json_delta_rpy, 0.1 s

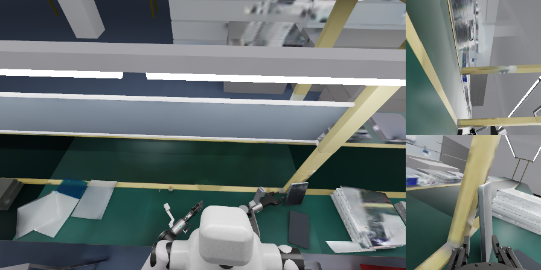R 369 -384 111, 42 -91 0, -87 -40 29, 35. L 299 98 112, 73 -68 0, 0 0 100, 44. Camera -80 79 1245, 63 2 -78, 4 -100 0

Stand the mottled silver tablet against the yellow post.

{"right": {"position": {"x": -0.6, "y": 2.6, "z": 1.1}, "rotation": {"roll": 0.1, "pitch": -0.1, "yaw": 0.8}, "grip": 0.51}}
